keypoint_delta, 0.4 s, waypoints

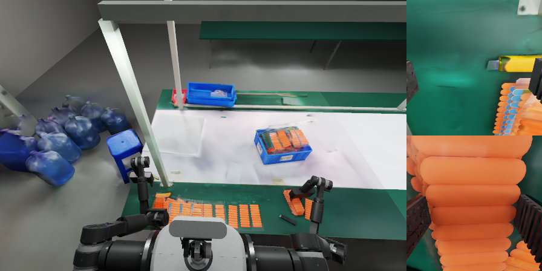R 662 1268 494, 0 100 0, 100 0 8, 64. L -422 1192 570, 2 100 -3, 100 -2 -3, 80. Camera 1310, 0 75 66, 100 1 0

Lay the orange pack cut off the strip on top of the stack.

R501493499483500499516500502 L500500500500500500500500500
